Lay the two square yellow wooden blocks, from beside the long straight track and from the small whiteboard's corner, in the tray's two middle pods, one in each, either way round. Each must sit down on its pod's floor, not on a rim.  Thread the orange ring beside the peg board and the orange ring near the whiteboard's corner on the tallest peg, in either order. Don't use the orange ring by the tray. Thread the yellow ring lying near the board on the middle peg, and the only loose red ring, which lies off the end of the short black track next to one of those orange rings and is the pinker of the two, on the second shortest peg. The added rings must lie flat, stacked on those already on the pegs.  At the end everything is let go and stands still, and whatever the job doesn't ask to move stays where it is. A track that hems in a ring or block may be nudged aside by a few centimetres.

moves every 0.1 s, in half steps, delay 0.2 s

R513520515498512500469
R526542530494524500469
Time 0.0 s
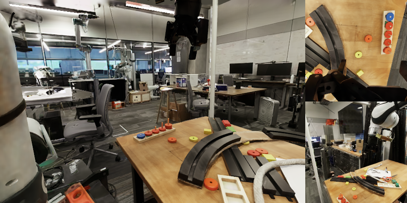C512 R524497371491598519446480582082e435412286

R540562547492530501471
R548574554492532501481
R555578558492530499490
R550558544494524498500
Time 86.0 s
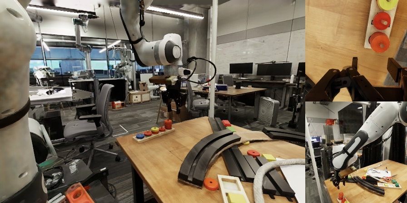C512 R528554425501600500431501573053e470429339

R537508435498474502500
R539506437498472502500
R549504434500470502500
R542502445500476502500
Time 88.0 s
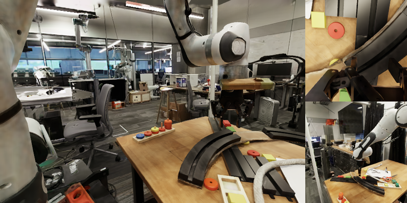C512 R573558382501600498401502516051e487431326

R550528470504476504500
R542536477502474504500
R537542481502474504500
R535542485502478504500
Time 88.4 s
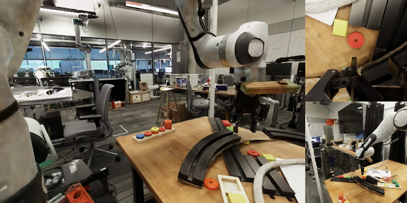C512 R582561374502600498400502503051e492434324

R529532490504482502500
R522530498504486502500
R514528505504490500500
R511526509504492500500
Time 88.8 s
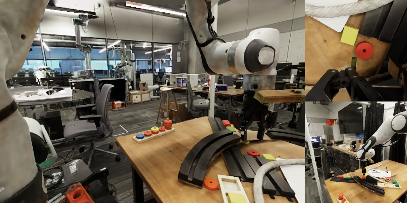C512 R586566370500600498400500493051e497438323

R509526511504494500500
R509524511504494500500
R511524509504494498500
R511524507504494498500
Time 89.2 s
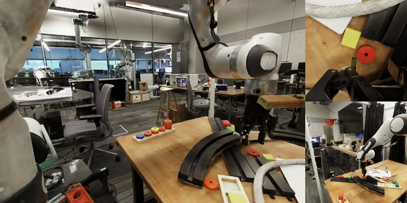C512 R586569370499600498400499490051e498440324

R511520507504494498500
R511514507504496498500
R511508507
R509504509
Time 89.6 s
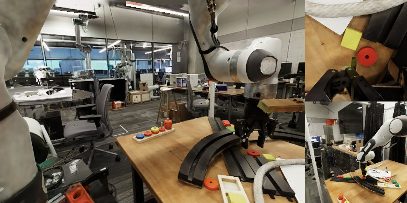C512 R587572370499600498401499488051e500441324

R509502509
R509502507
R506502506
R504504502
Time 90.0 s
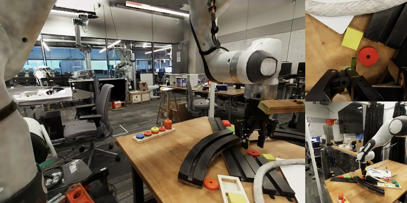C512 R587573370499600499401499488051e500442324

hold
hold
hold
hold
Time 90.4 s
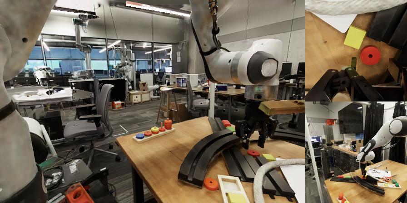C512 R588573371500600500401500487051e501442323

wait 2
R500498500
R502498500
R502506500
R500512498
R500514498
R500516498
R502518500
R502514500
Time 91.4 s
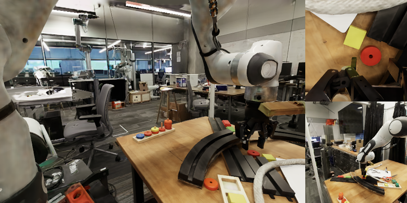C512 R588574371500600500401500487051e501443324

R502516500
R502518500
R502514500
R502510500
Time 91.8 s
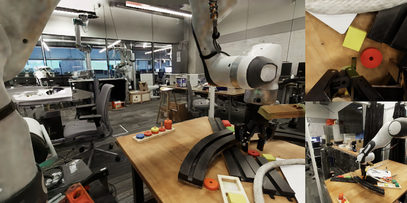C512 R588576371500600500401500487051e502444324

R504506500
hold
hold
hold
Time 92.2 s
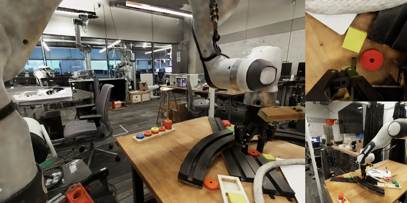C512 R588578371500600500401500487051e502445324

hold
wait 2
R500500498500500500460
R500500498500500500460
R500500498500500500460
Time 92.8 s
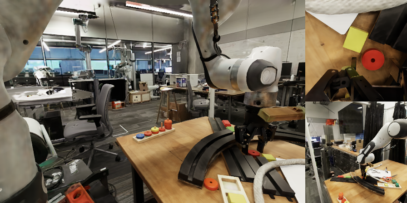C512 R588578371500600500401500487050e503445324

R500500498500500500460
R498500498500500500464
R498500500500500500464
R498500500500500500464
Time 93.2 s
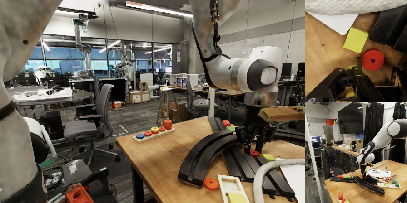C512 R588578371500600500401500487036e502445324

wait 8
R498472500
R498444500
R486404505500510500490
R471368508500518500490
R435380517498524504490
R404404523498526506490
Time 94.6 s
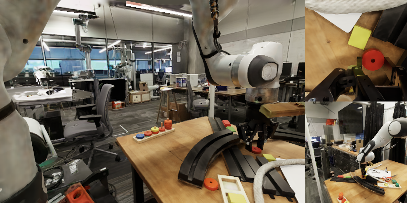C512 R590573372502600501401502489036e501443324

R384436527496528506490
R376464526499528508490
R377478523498528506490
R383482523498528504490
